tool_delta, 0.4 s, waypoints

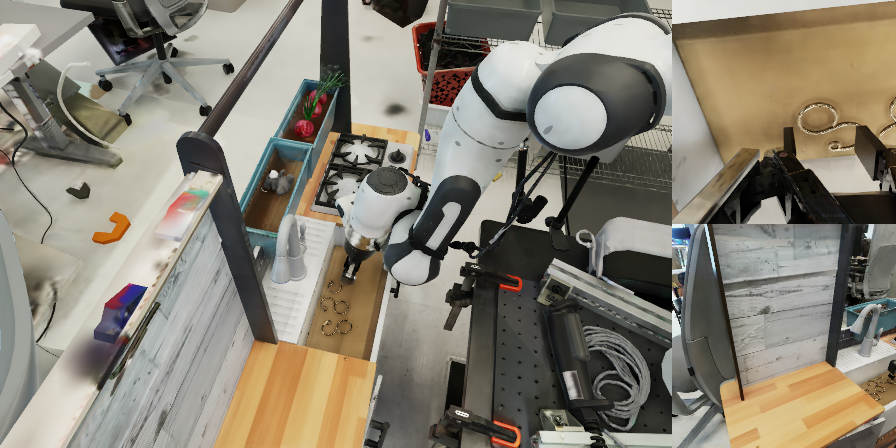R 32 883 585, -17 98 10, -32 4 -95, 48. Camera 945, 0 77 64, 100 0 0

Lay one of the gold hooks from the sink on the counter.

R499500541501498501499
